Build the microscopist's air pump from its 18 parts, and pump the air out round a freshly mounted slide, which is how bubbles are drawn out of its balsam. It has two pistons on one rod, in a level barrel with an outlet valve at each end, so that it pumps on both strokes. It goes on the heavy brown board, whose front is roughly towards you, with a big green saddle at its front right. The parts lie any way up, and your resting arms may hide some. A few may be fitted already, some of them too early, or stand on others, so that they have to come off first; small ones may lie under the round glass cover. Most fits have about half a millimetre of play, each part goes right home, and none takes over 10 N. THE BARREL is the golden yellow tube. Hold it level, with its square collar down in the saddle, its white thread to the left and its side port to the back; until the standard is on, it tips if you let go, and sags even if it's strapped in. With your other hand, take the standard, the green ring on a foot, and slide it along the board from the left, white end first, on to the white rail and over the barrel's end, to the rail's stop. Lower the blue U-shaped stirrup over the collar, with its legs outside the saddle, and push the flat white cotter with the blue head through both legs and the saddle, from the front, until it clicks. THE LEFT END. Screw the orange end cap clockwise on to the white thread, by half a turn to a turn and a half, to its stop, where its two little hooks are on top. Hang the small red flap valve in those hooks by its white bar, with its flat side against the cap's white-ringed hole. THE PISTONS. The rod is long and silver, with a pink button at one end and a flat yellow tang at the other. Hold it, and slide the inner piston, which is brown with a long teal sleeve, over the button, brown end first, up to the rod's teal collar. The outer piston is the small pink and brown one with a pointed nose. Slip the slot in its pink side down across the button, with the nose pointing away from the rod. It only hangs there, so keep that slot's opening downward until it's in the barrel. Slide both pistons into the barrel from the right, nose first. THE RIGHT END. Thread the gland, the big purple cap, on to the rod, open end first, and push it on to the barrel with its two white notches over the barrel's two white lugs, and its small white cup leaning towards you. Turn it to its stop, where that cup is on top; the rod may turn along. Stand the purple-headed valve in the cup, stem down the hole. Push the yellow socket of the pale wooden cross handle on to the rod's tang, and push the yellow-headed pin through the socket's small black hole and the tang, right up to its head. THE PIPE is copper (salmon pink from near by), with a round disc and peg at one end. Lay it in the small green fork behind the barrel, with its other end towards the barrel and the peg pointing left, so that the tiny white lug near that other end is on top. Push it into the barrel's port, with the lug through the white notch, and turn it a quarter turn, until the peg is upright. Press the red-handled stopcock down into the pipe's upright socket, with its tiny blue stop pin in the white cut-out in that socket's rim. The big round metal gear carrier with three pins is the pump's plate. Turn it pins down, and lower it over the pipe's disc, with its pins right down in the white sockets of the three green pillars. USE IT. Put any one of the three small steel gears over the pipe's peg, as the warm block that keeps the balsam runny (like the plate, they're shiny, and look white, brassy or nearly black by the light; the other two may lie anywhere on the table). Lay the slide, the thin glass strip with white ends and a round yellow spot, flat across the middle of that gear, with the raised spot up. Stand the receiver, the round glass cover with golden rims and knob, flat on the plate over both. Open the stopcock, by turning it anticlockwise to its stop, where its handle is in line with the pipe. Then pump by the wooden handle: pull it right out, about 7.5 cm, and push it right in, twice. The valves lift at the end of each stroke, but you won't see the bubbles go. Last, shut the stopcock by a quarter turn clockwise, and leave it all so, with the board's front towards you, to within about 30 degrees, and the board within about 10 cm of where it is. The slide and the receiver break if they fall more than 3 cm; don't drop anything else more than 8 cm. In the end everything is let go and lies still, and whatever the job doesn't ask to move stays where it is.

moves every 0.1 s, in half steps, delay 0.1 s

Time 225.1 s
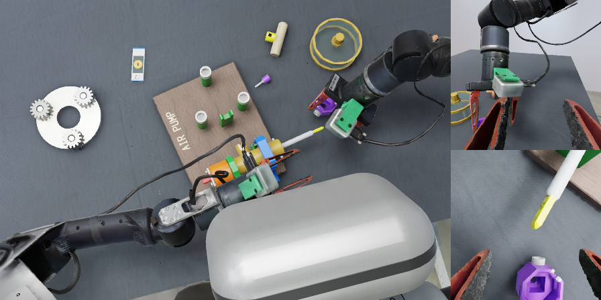C580 R554746318463590476419482557067 L538710287590501543543501410042

R507492552502516459500
R502488540504510470500
R495490526504506485500
R494496513503502495500
R497500505
